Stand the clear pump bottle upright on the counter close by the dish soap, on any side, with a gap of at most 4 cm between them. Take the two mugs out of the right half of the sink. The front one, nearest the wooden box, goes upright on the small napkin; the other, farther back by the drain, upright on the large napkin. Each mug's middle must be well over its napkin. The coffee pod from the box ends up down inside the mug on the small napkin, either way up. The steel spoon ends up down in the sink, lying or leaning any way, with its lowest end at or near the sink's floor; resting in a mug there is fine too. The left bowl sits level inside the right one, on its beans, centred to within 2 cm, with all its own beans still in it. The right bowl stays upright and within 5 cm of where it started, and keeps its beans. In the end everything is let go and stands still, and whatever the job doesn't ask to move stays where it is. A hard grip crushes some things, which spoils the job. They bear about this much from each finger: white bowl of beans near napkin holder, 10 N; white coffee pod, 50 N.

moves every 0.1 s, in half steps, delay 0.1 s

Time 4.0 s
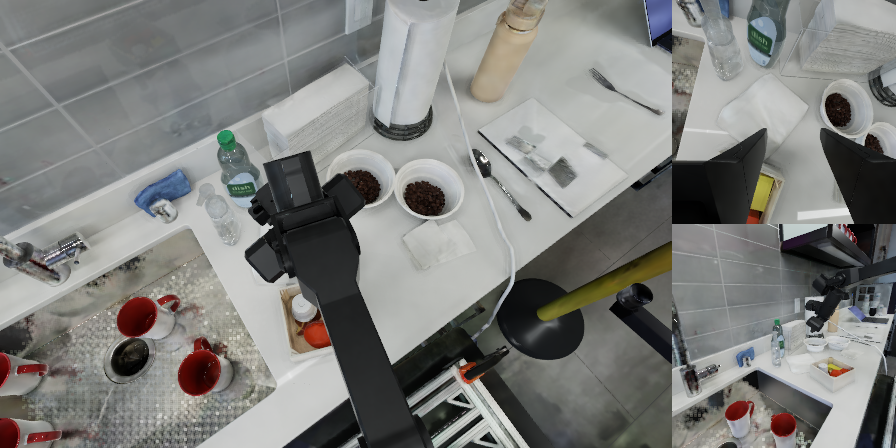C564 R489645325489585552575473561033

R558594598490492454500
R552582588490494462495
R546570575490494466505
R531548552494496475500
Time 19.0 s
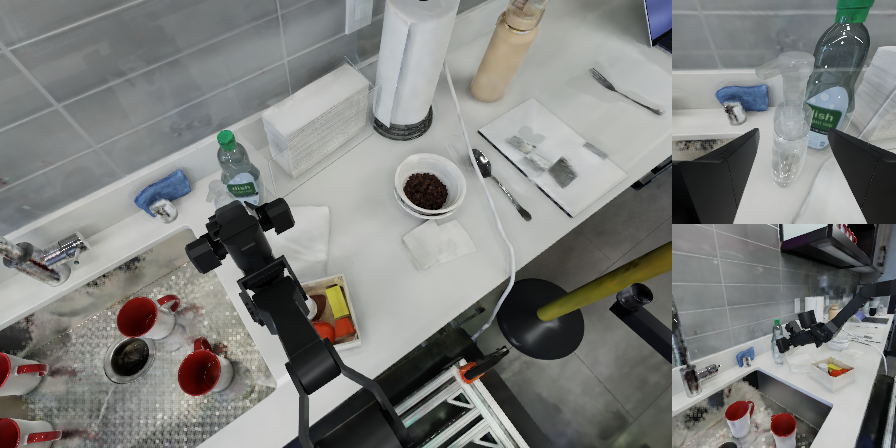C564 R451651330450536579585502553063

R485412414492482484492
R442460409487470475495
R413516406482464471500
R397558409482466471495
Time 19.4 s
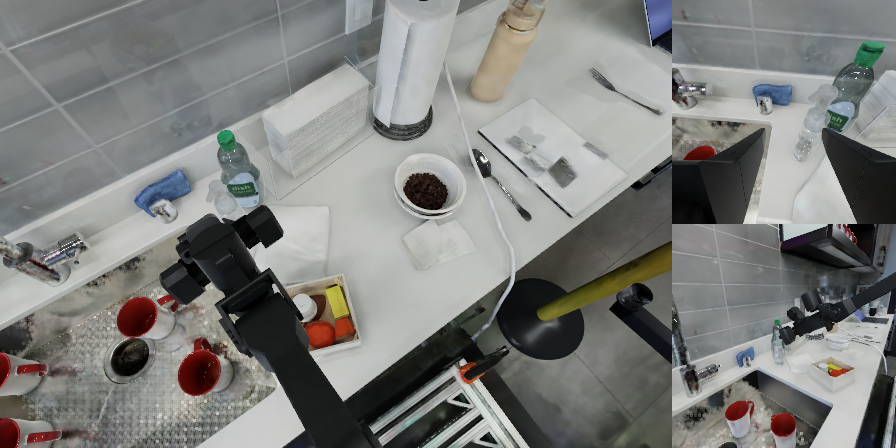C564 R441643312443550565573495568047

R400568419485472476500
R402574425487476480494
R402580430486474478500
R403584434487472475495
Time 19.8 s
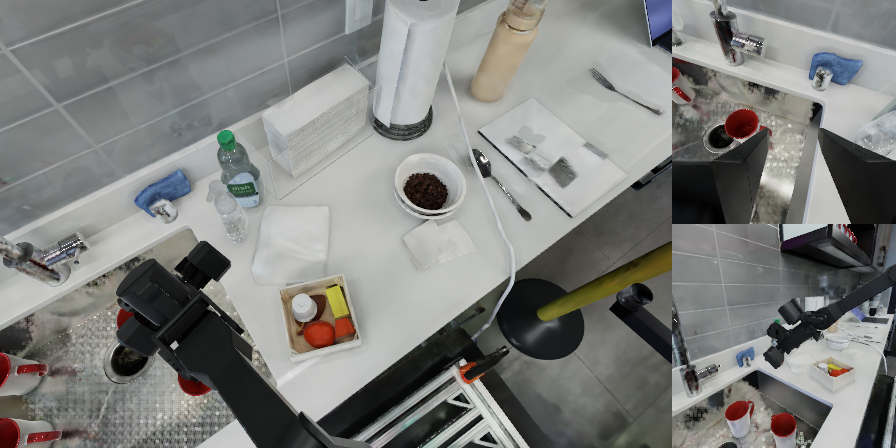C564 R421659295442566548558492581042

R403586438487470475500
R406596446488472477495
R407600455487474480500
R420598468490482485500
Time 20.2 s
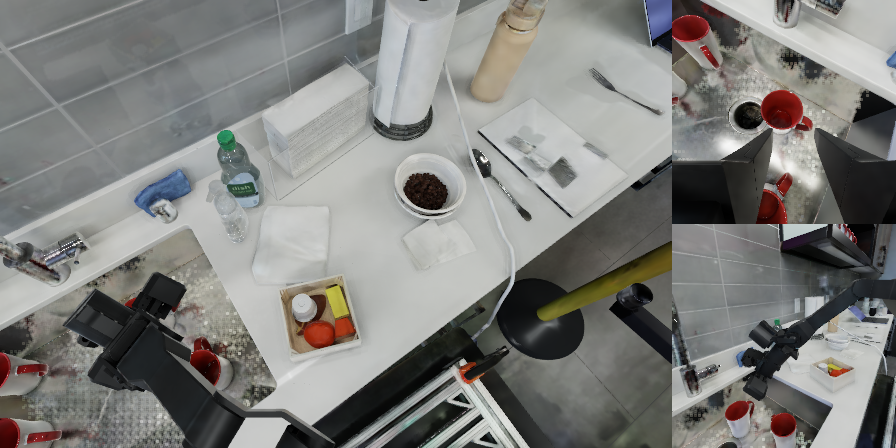C564 R402679283446579530539492592036

R432586479495488492500
R456562490497494495500
R471542495
R487516501
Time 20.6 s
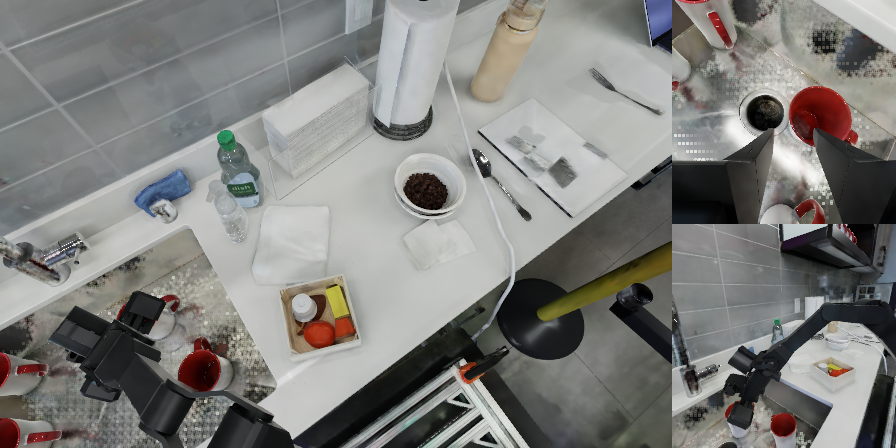C564 R392693280448582524533494594036

R494504502
hold
hold
hold
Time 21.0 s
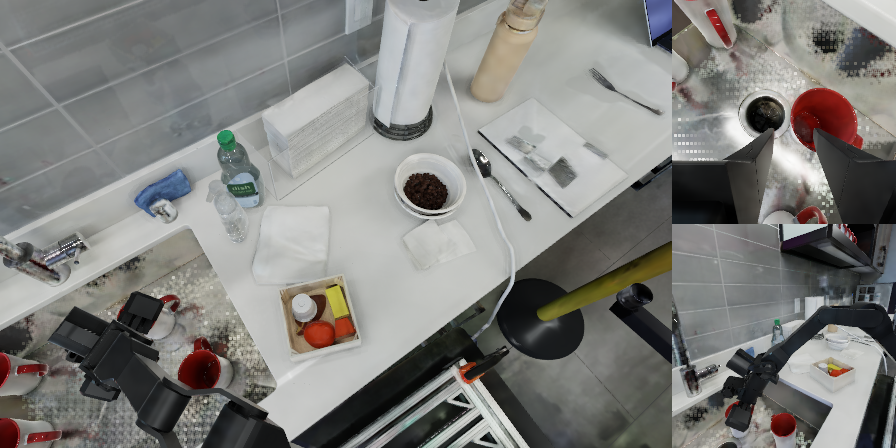C564 R392694280448582524533494594036

hold
R493512504
R488528510
R478546517
R470554519499500498500
R471546518
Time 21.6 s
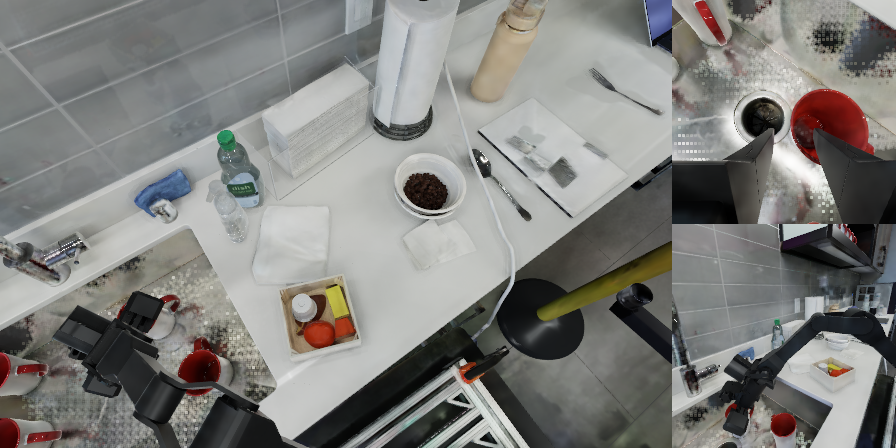C564 R388702283449582524534494594036

R477538512
R482528509
R485522507
R493510504500500500464
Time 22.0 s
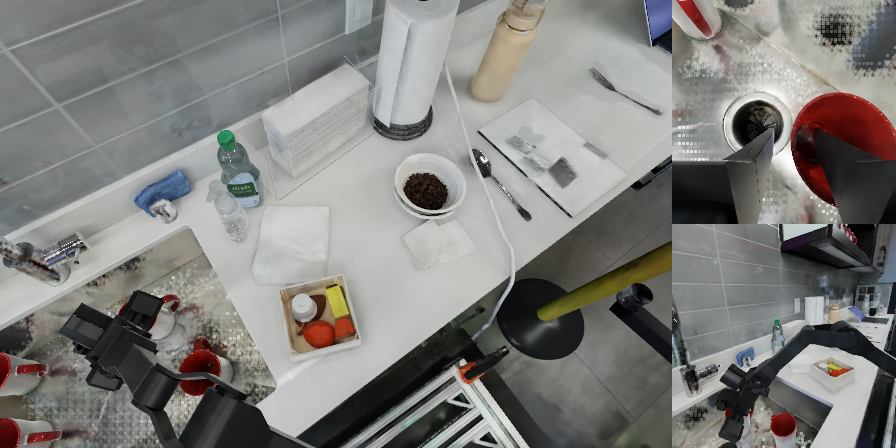C564 R384708285449583524534494594036

R498502501500500500464
R498498501500500500479
R500502500500500500491
R502504499500500500491
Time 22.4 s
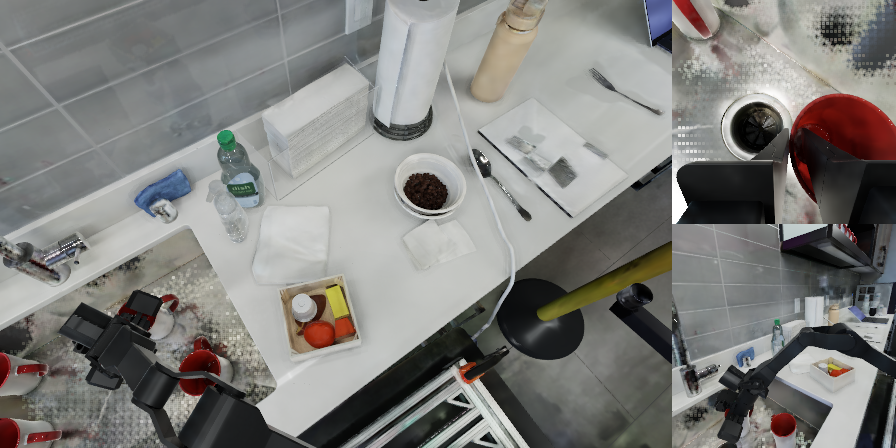C564 R384709285449583524534494594009

R501502497500498500491
hold
hold
R502478499
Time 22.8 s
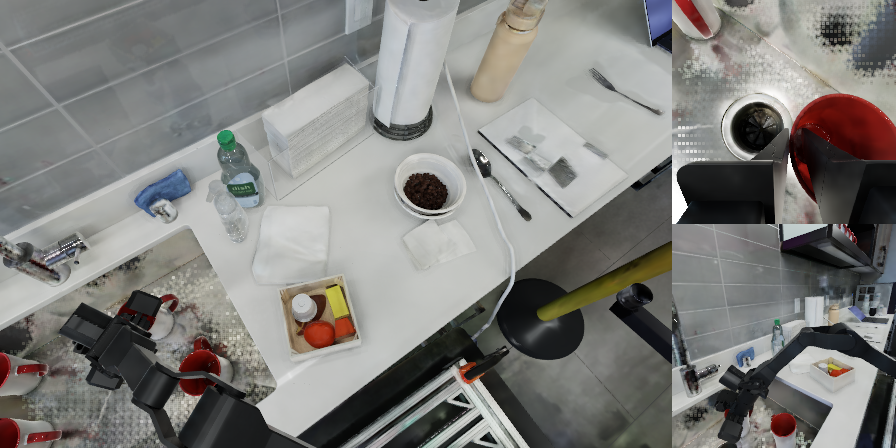C564 R384709285449583524533494594009

R500452500
R513416501
R519384504501502502492
R549372509501508502492
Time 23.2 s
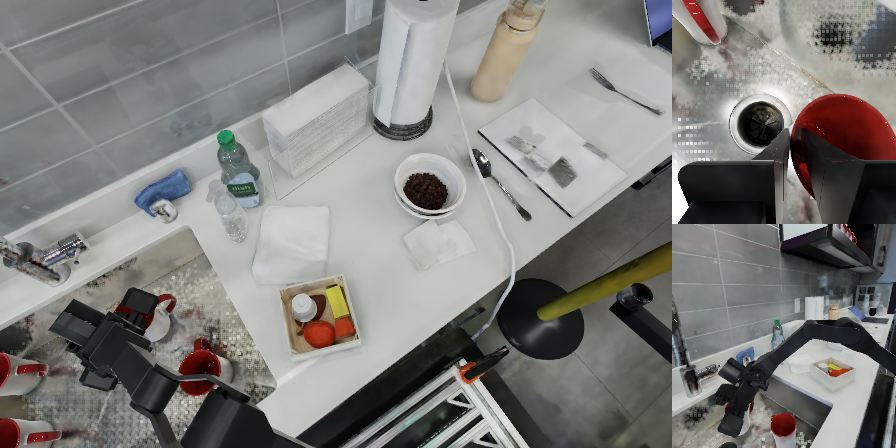C564 R386696285450583523533495594009

R574376512501510502492
R595386515500512500492
R599392517500512500492
R609406525501516502492
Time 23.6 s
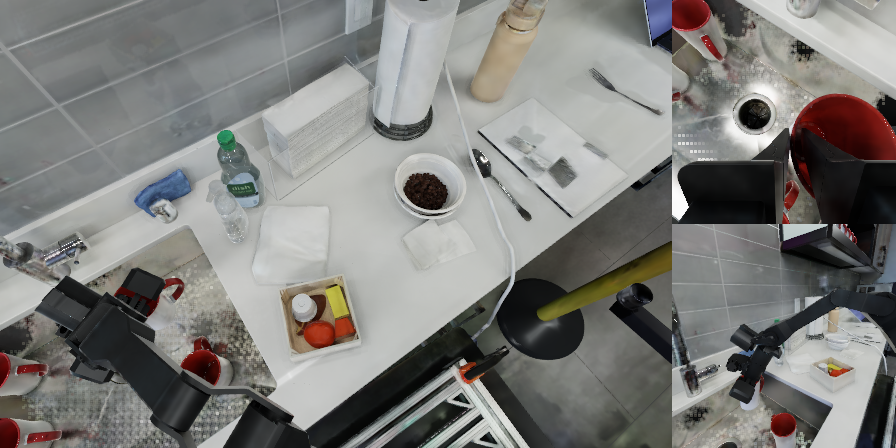C564 R403672288452584526541495591009

R619420533503518501492
R626446545502522499492
R631462552500526500492
R630482562501528502492
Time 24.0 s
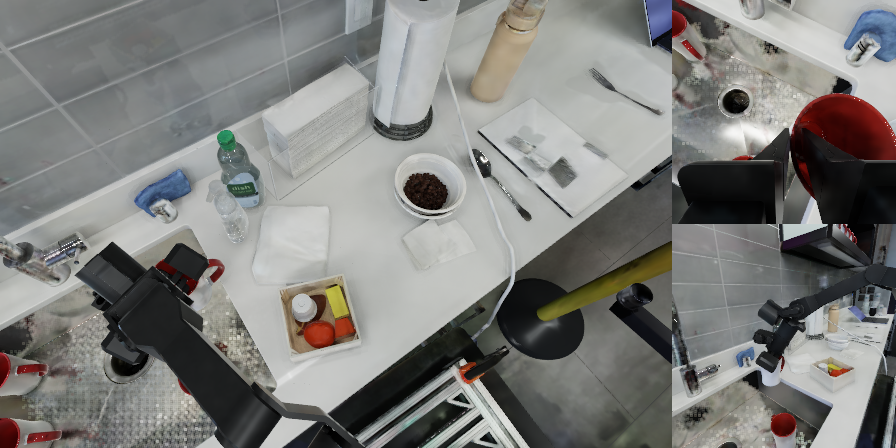C564 R428660297457584534554494584009

R627488568503528501492
R620490580503526501492
R615486590503524501492
R595486589503520501492
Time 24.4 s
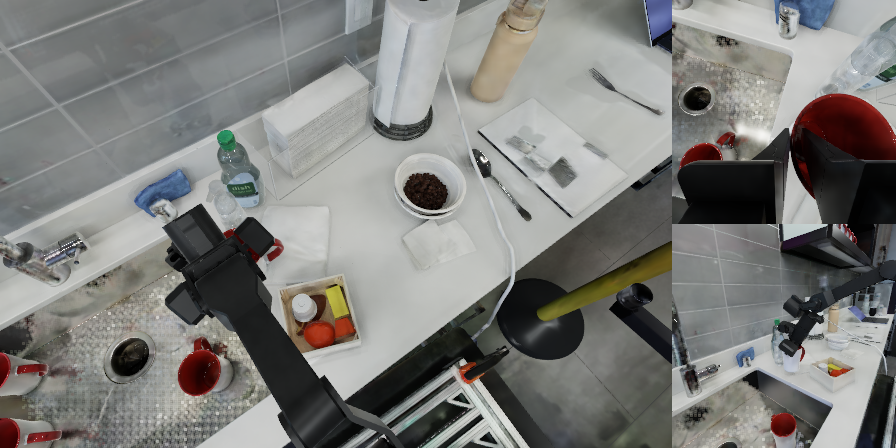C564 R453659312464583542569494572009

R578488581503518501492
R548490557501512502492
R531492537501508502492
R511490517
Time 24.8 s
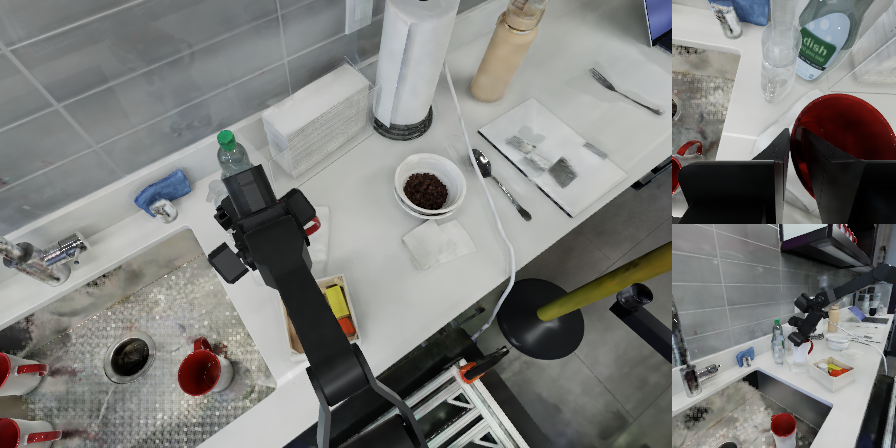C564 R465658324468583545576494565009

R502494506
R498494504
R498494501
R499492503
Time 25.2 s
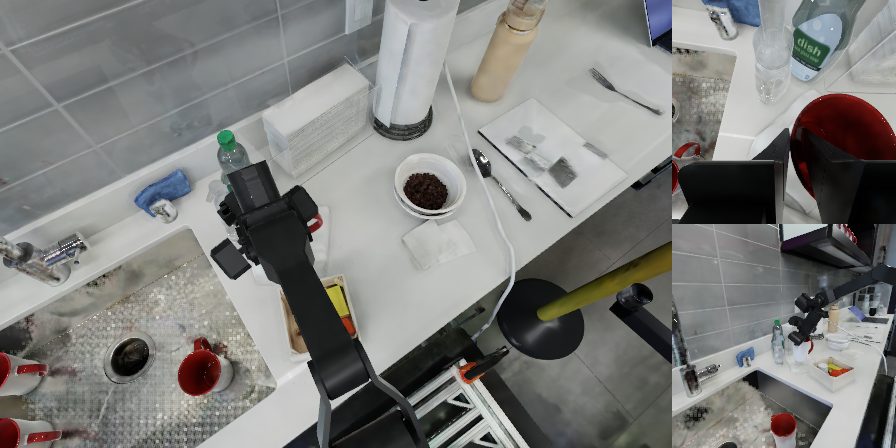C564 R465658325468583545576495564009

R499494503
R501496502
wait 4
R502510499
R503524498
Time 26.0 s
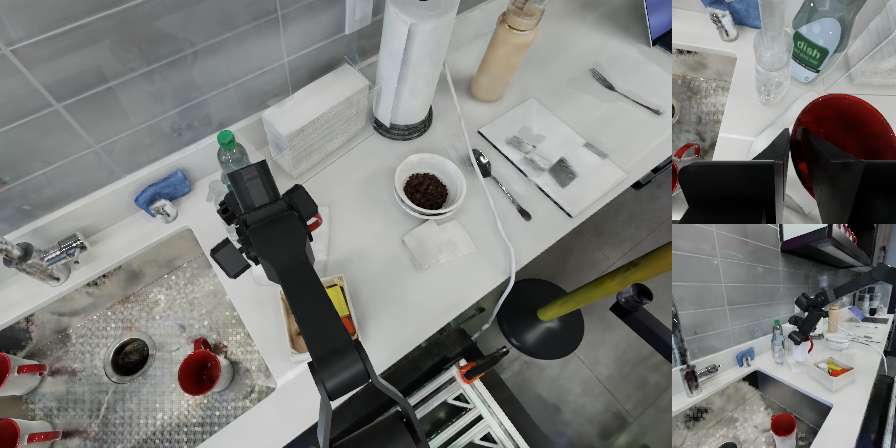C564 R465658325467583546576494565009

R505528497
R503526498
R500520500
R502518499
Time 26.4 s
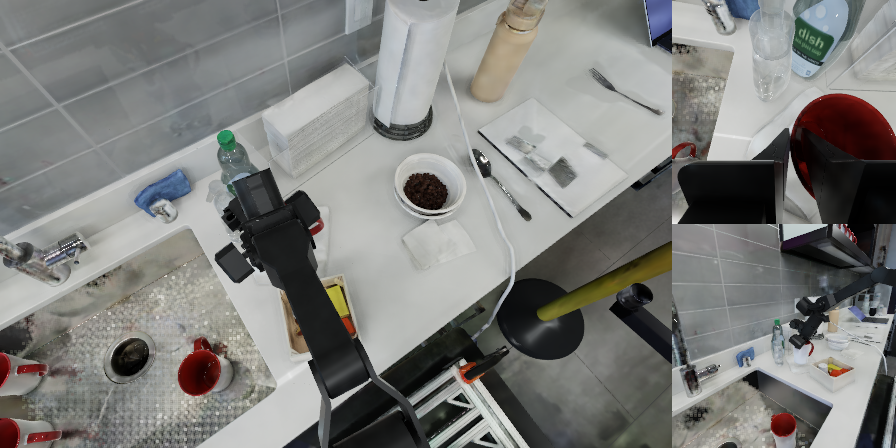C564 R465662325468583546576494565009

R502510499
R500506500
R500502500500500500522
R500502500500500500522
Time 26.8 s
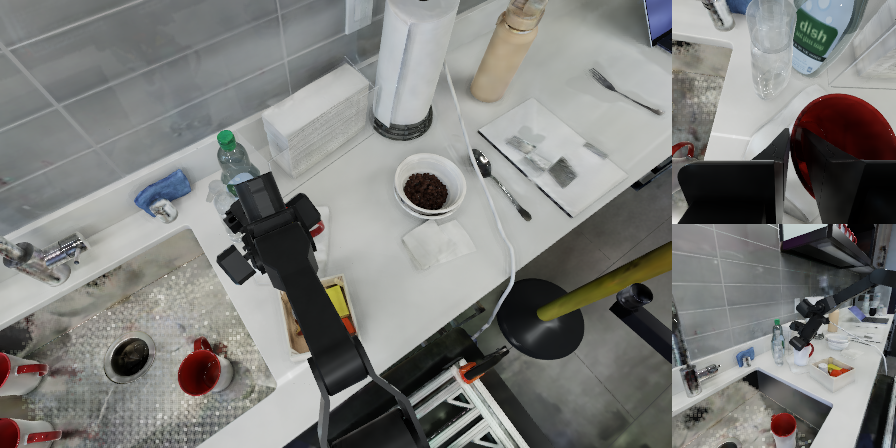C564 R466663325468583546576494565010

R500502500500500500520
R501504497
R501506497
hold
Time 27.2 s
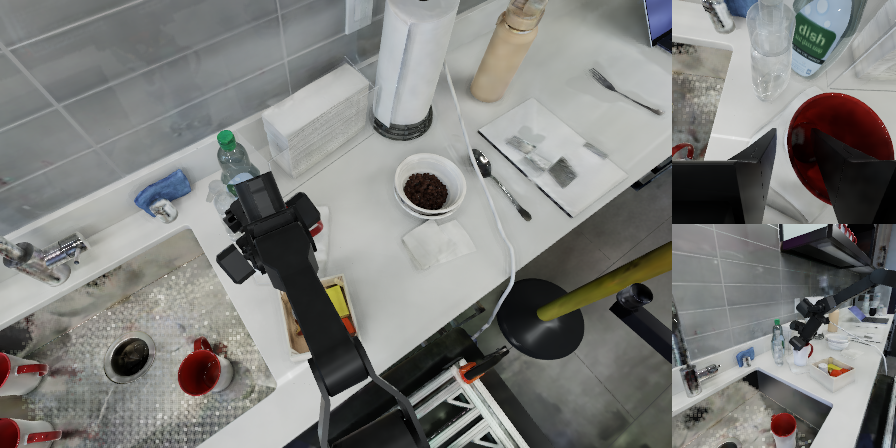C564 R466663325467582546576494565031

hold
hold
R506484491
R514466481
R538444478502502499500
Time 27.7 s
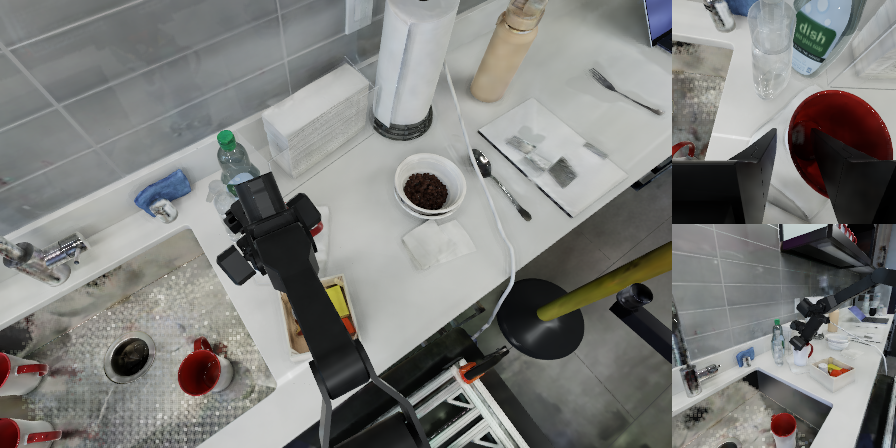C564 R467660323467582546576494565031

R562434479502506499500
R595444501503514501500
R616456525505520504500
R628470537507524503508
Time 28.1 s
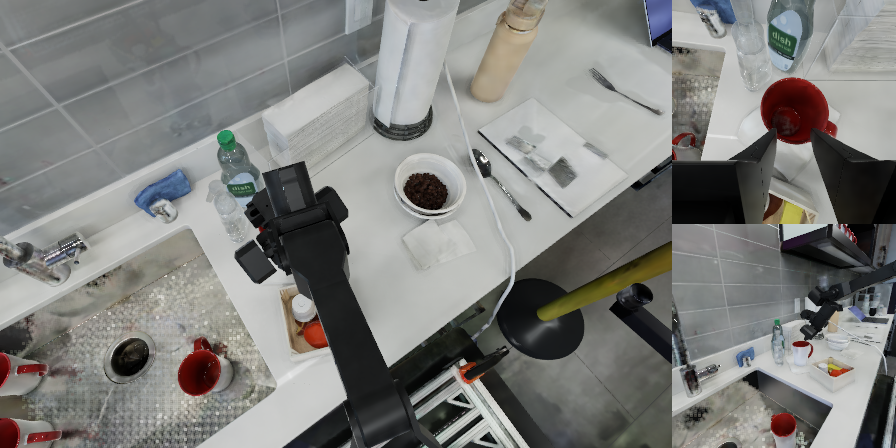C564 R484649324471581551582493557031

R628476537507524503508
R628486537507522503508
R631492537507522503500
R629498538507520503505
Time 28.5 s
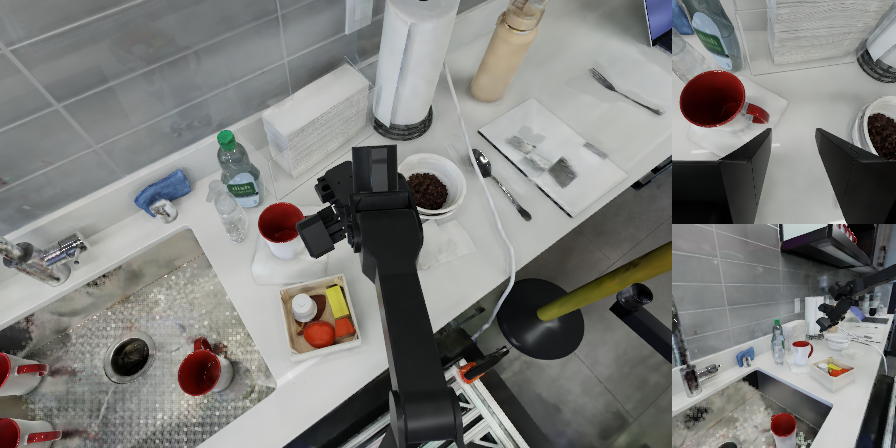C564 R511646331478578558590493543041

R629504538505520504500
R629506538505518504505
R629510538506518501500
R629510538506520501506
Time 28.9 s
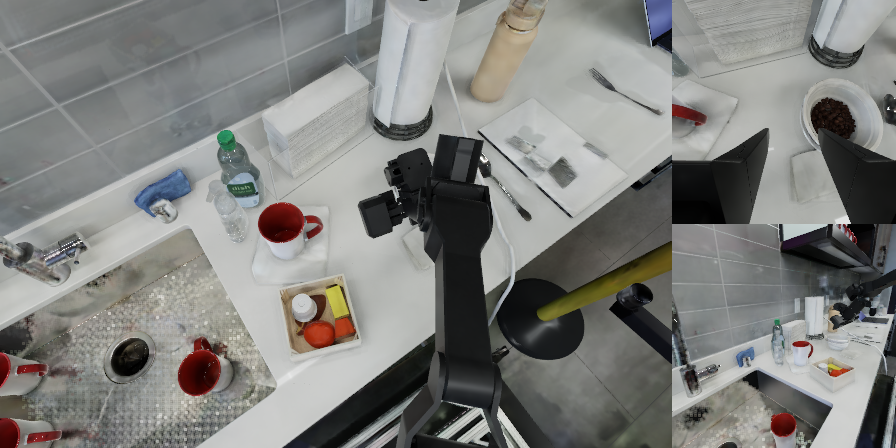C564 R537647339485576564595494530046

R632516539507522503500
R630520540507522503506
R627526539507520503500
R626530538505520504500
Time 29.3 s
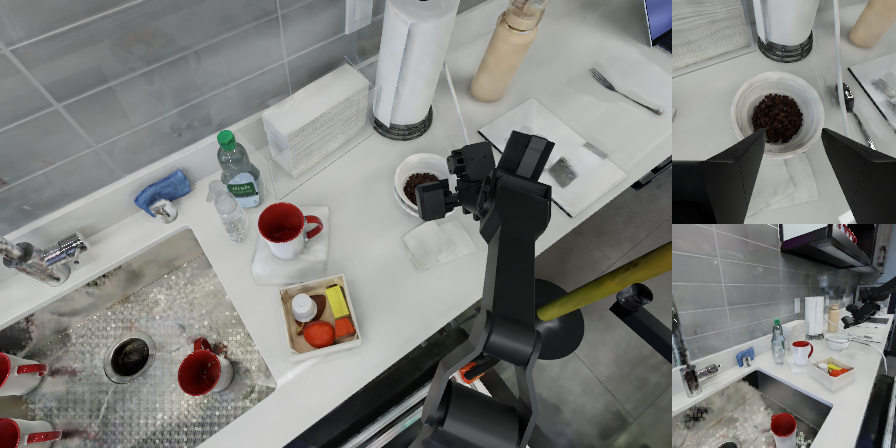C564 R564652347493573568599495516053

R625530539507520503500
R624536537507520503500
R622540538507518503500
R604536533504514502500
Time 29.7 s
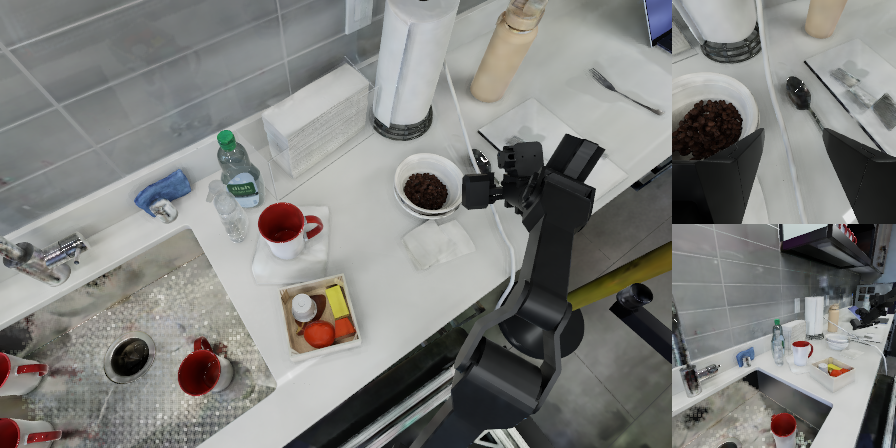C564 R589660354501570571600497502053

R588532526504514502500
R557522518503510501500
R537514514503506501500
R516506506
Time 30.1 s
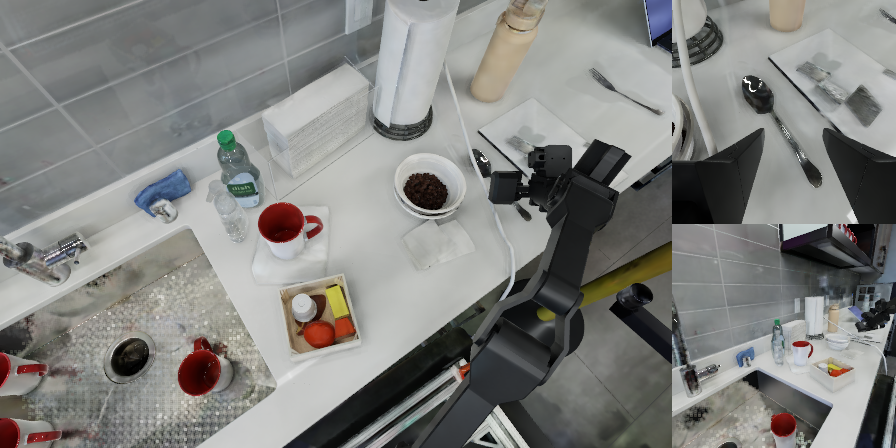C564 R603665358506569572600498494053

R506502501
hold
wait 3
R501518502498498501500
R504538500497496502500
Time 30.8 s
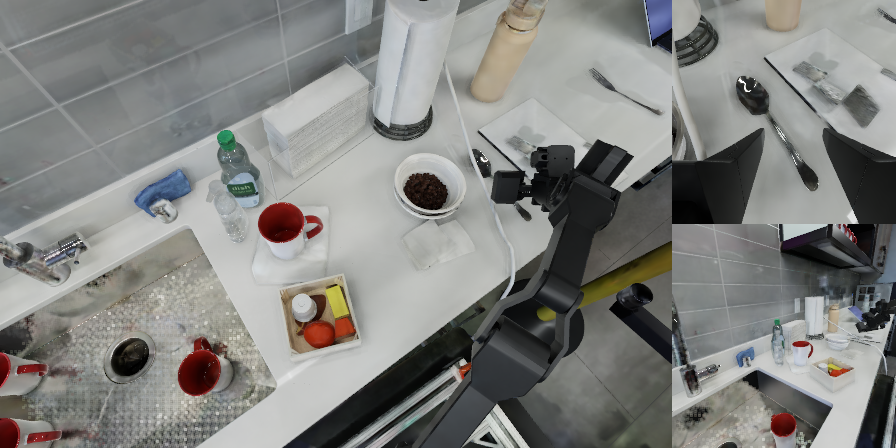C564 R603666358505569572600498494053

R507562500492494503500
R511574498491496504500
R506568501493496504500
R504558500495496503500
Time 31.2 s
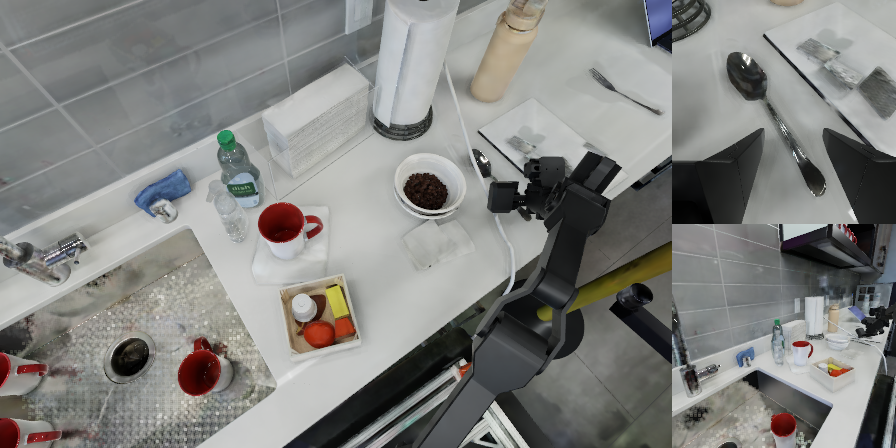C564 R604680357501573569600501498053

R504540502
R503528501
R500522500
R500516500
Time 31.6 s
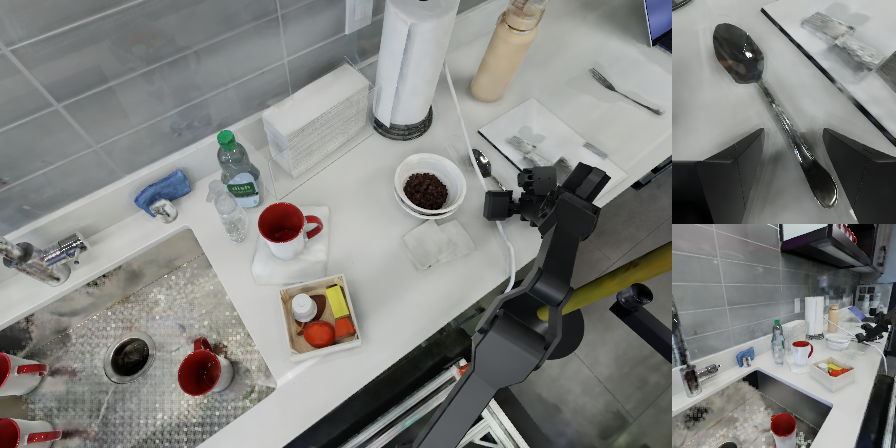C564 R604686358500573568600501499053

R500510500500500500493
R502508499498502501493
R502508499498502501481
R503506498500502500487
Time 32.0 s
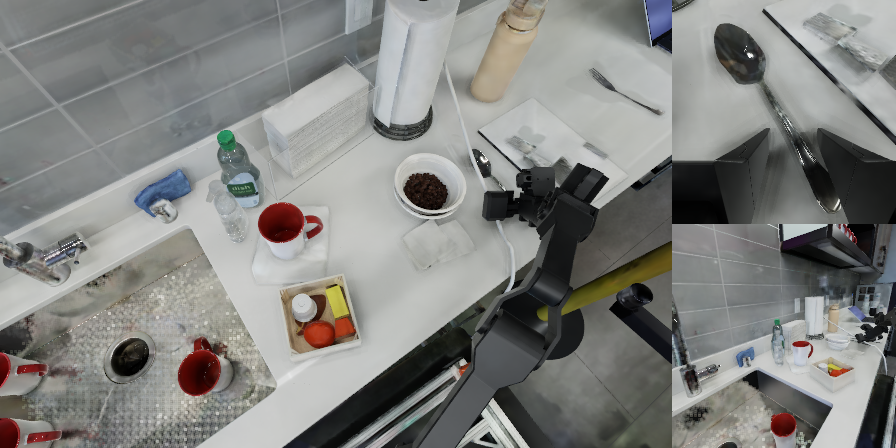C564 R604686358500573569600501499038

R501506497498500501476
R501506497498500501491
R499504498498500501478
R502494499501500497486
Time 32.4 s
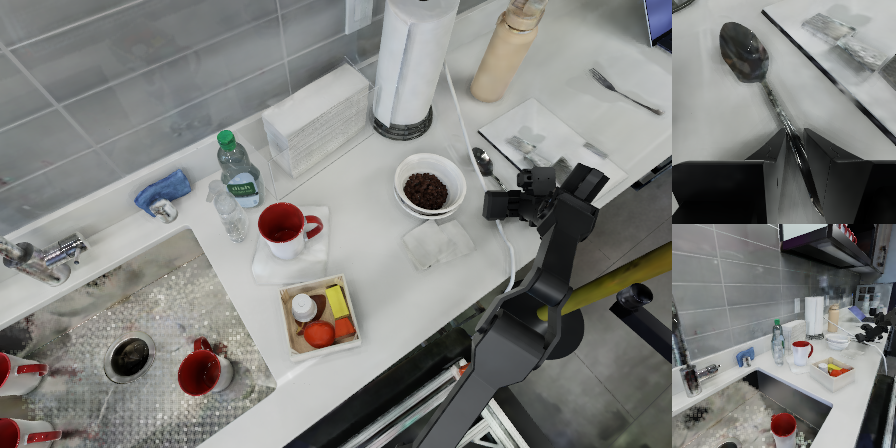C564 R604686358499572569600501500013

R502502496500500500488
R499504498498500501492
R497504499498500501492
R502502499500500500492
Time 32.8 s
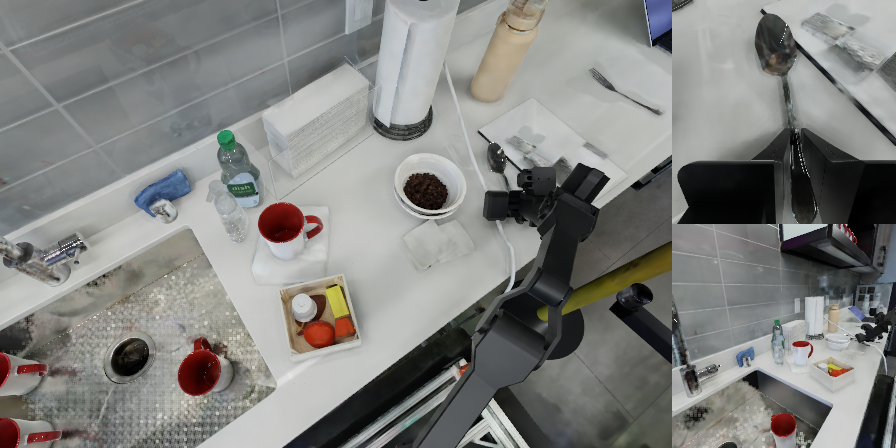C564 R604686358500573569600501499009

hold
R501504497
R499504498
hold
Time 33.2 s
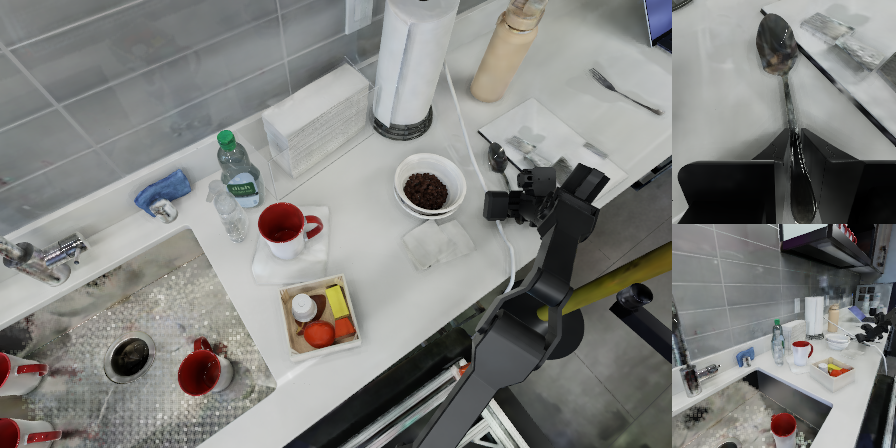C564 R605686358500572569600501499009

R499482498
R498462497
R491434487
R487408480
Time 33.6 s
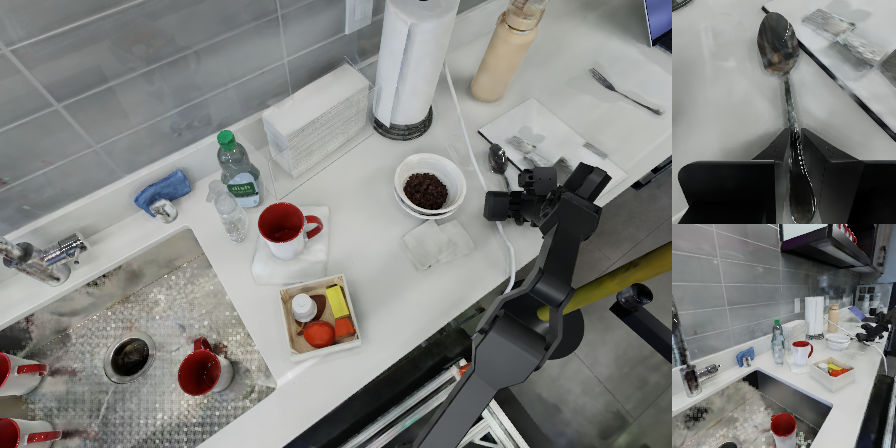C564 R604682356499574567600502499009

R484402475
R482408476
R488432481
R491454487
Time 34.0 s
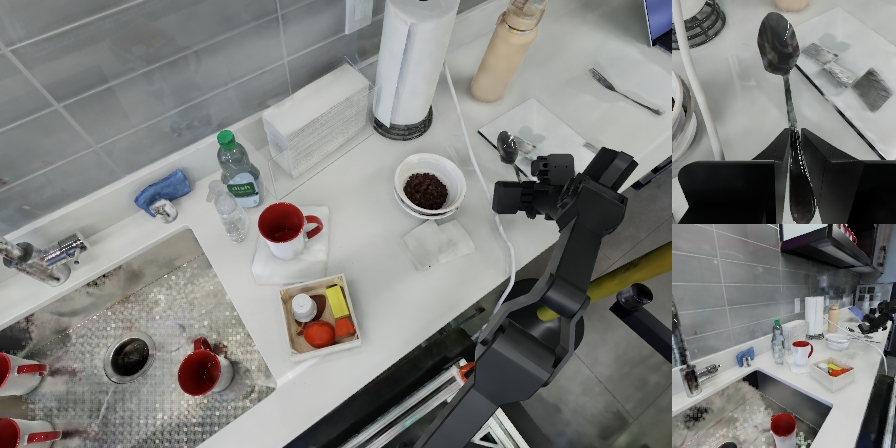C564 R601665351500574568600502499009

R497474495
R500486500
R501488502
R499490503
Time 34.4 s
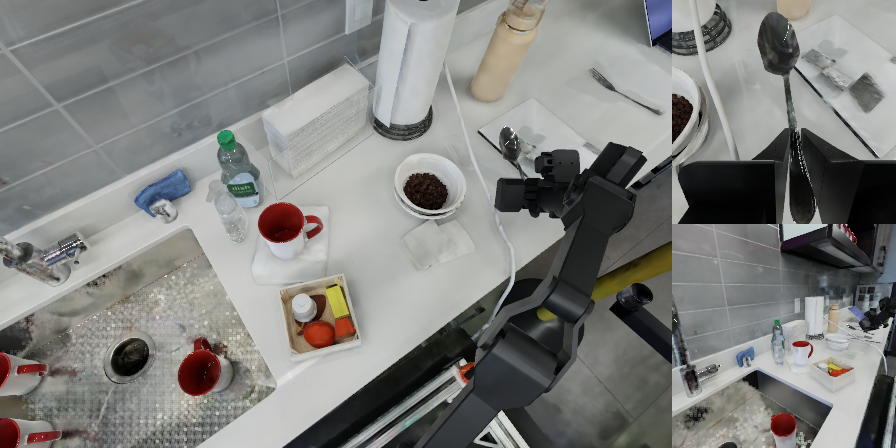C564 R600663351499574567600502499009

R501490502
R501490502
R501494502
R499494503
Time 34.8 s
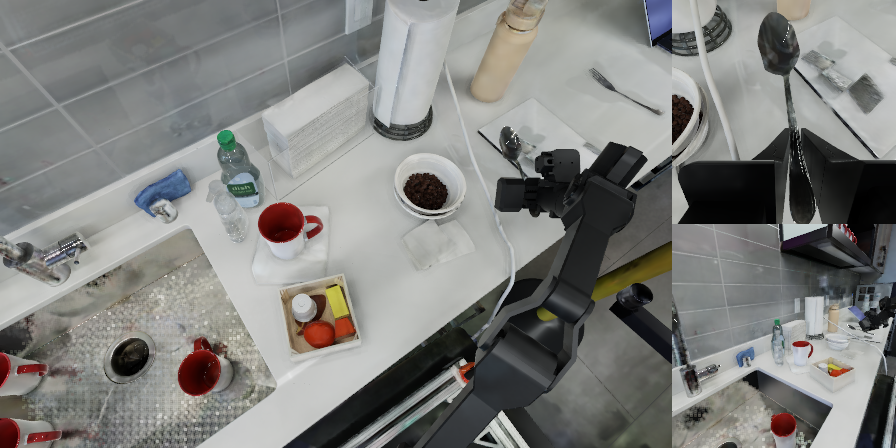C564 R601663351500573568600501499009

R501496502
hold
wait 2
R479492490500498500492
R459488481500496500492
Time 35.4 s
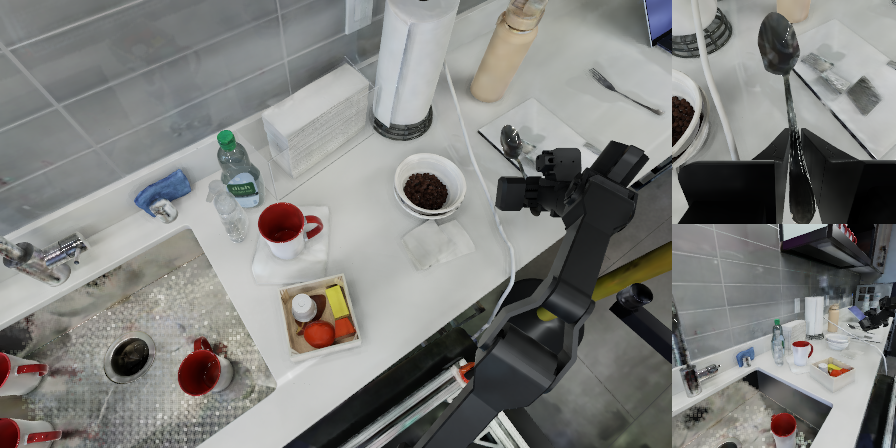C564 R600662350500573568600501499009

R421476470498488501492
R400466459500484500492
R381460448500482500492
R371458447500482500492
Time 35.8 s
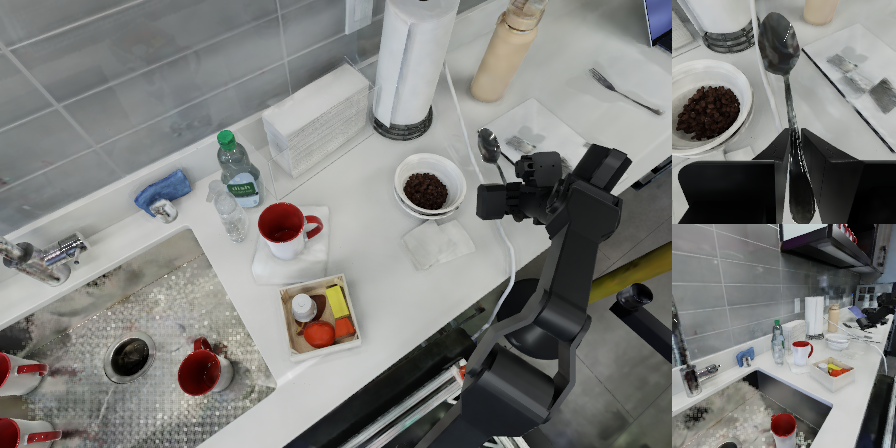C564 R581655343493573568600501509009

R368464447500482500492
R367468445500482500492
R366476443500480500492
R366480443500480500492
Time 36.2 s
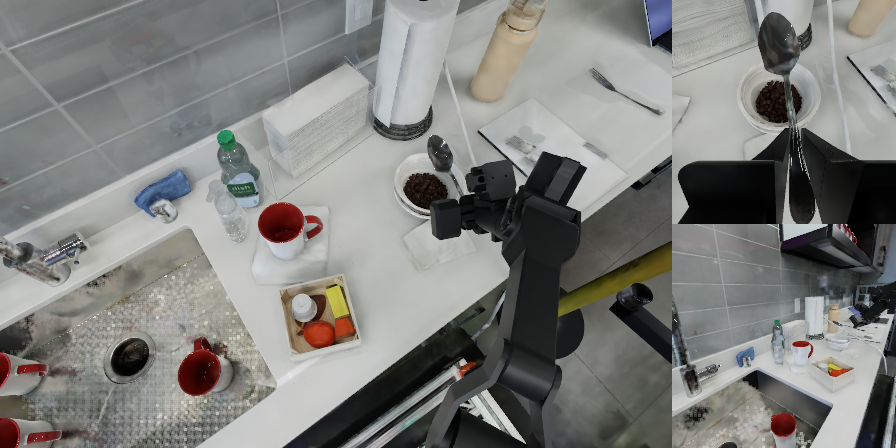C564 R554647332484573566597501522009

R366490443498480501492
R364492444500480500492
R364504444500480500492
R366508443500482500492
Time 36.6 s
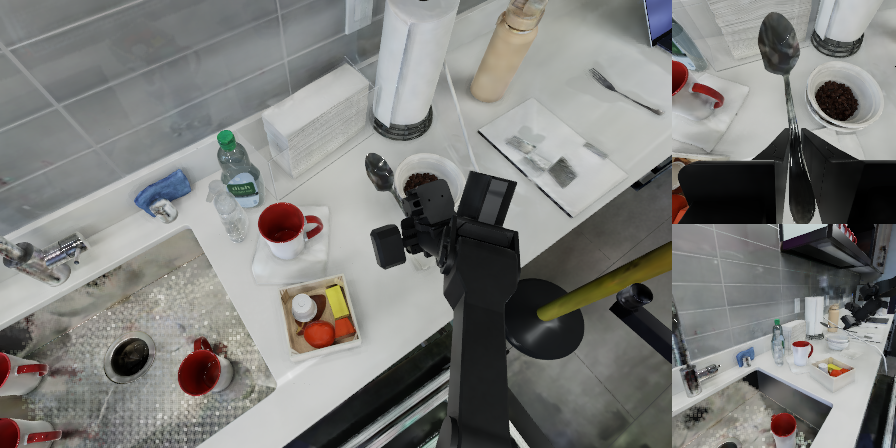C564 R526645321475573564593501536009

R367516445498482501492
R367520445500480500492
R367522445501480502492
R367522445501480502492
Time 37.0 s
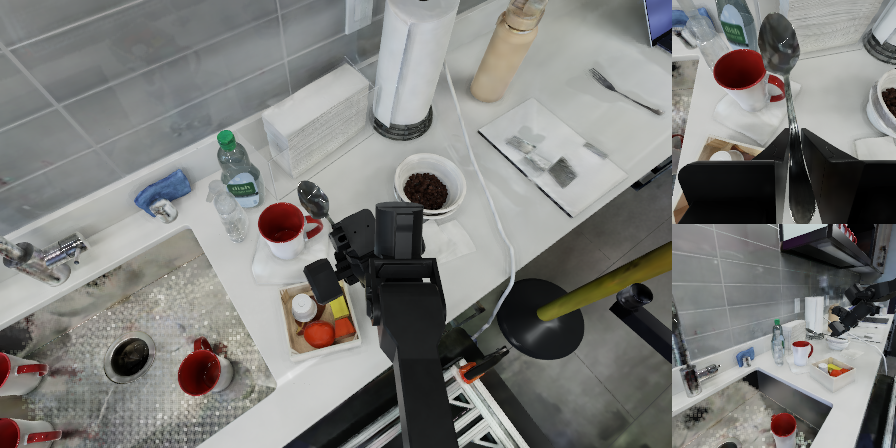C564 R499648309466573559587501549009

R367520445498482501492
R366522443498482501492
R366522443499482503492
R367522445499480503492
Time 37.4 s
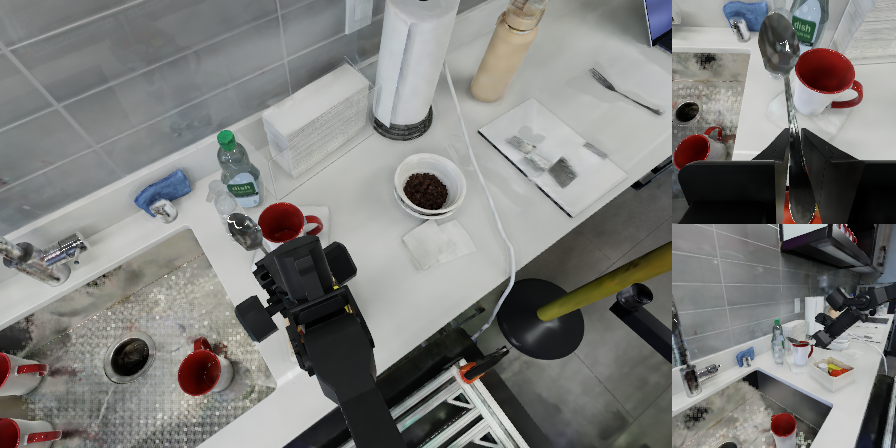C564 R471652298458573554580501560009

R367520445500480500492
R367518445500482500492
R367518445500482500492
R367518445498480501492
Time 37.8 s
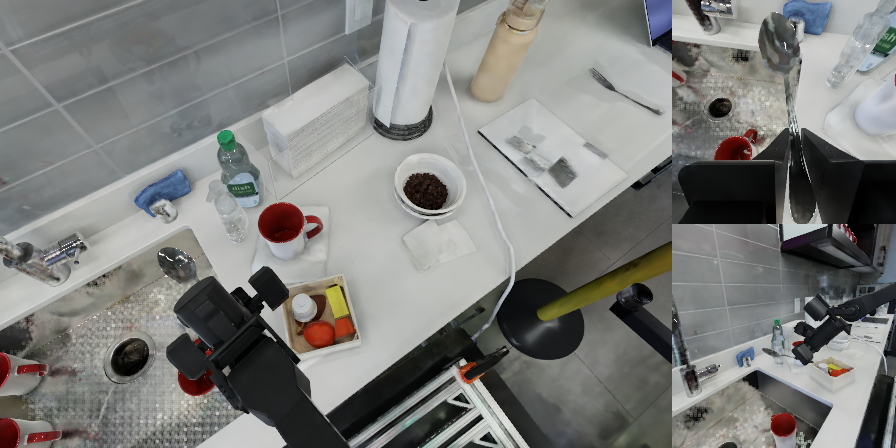C564 R444656286451573548571501570009

R366520446498482501492
R364520444498482501492
R366526446501484502492
R367532445501482502492
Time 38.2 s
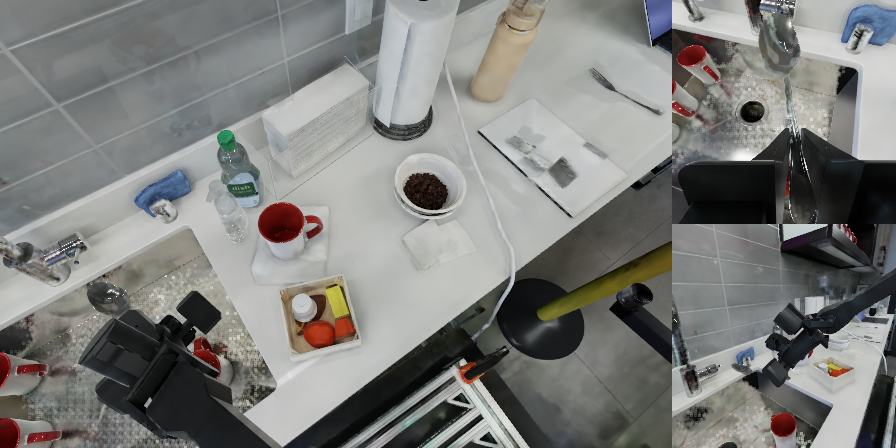C564 R417661275445573541561502579009

R371544447500482500492
R374552448500480500492
R388576455500482500492
R398592459500484500492
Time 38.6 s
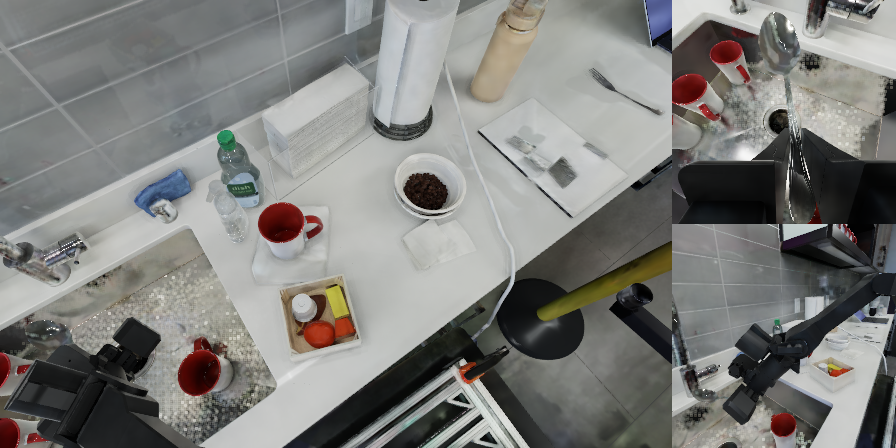C564 R392673264440573533550502586009

R417614468500488500492
R431622473501490502492
R452626481500494500492
R464622488500496500492
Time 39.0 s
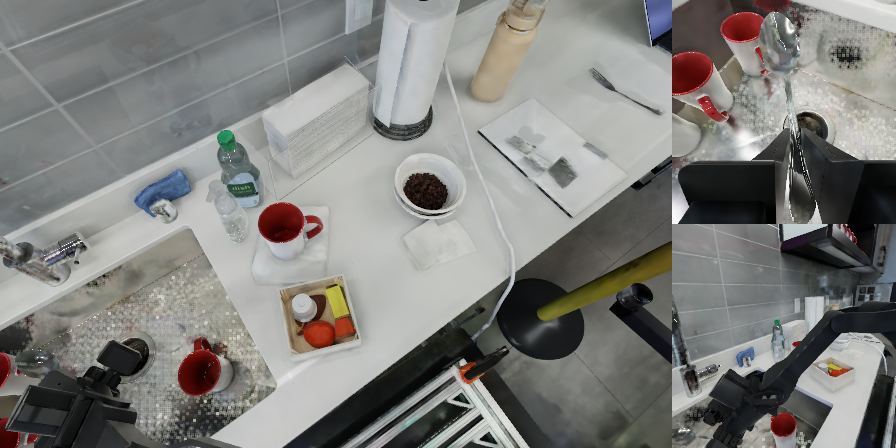C564 R379698259438573529544502590009

R477616494
R486614497
R494590499
R497568499
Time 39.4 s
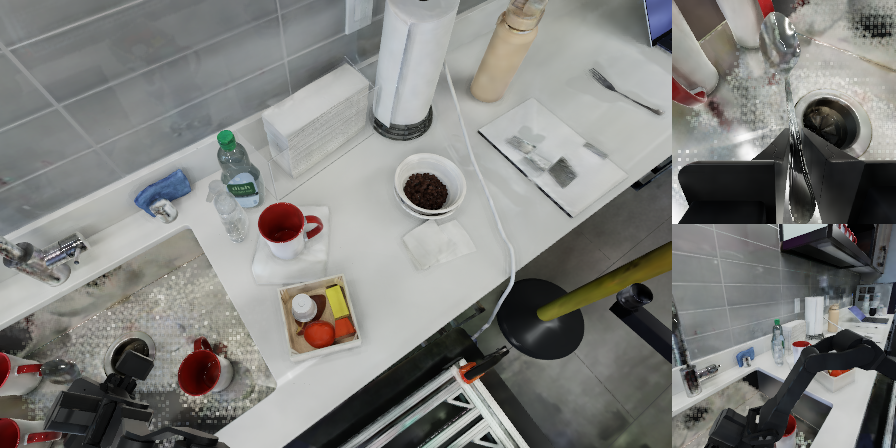C564 R377720258438573528543502590009

R496542500
R497534499
R498516501
R500504500
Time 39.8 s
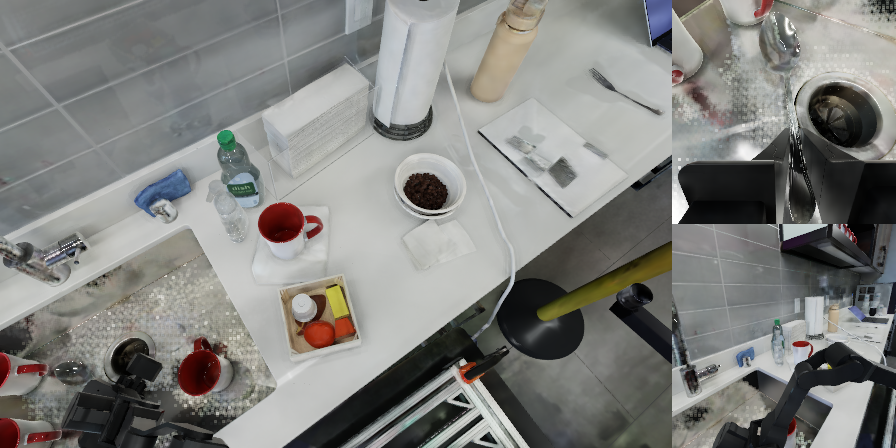C564 R376727258438573528543502590009

R499498498501500502527
R500500500498500501527
R500502500498500501524
hold
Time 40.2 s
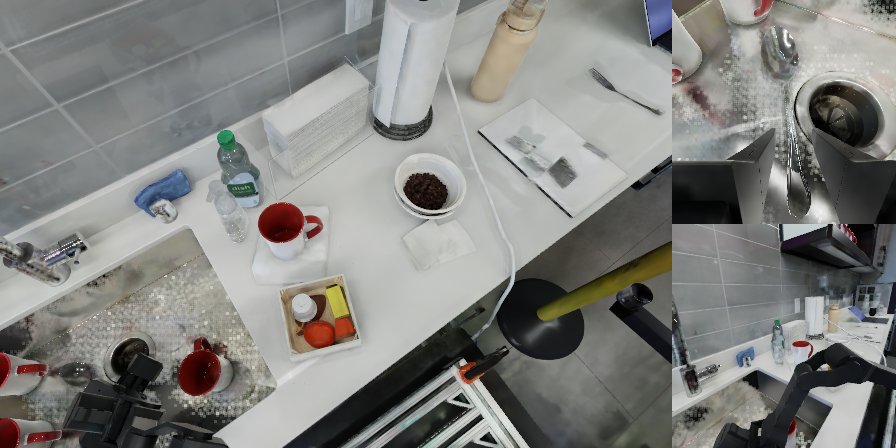C564 R376727258437573528543502590037

hold
hold
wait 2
R502480499
R502462499
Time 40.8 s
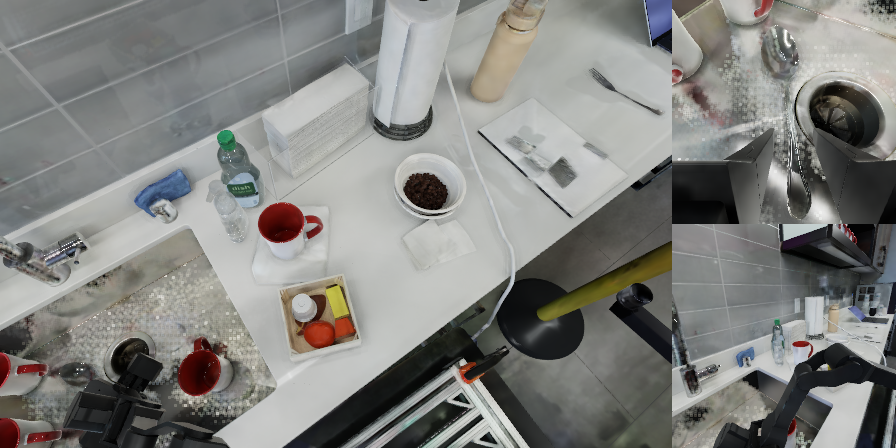C564 R376726258437573528543502590035

R511432498
R521412499
R562422493494510483500
R599436491486518466500
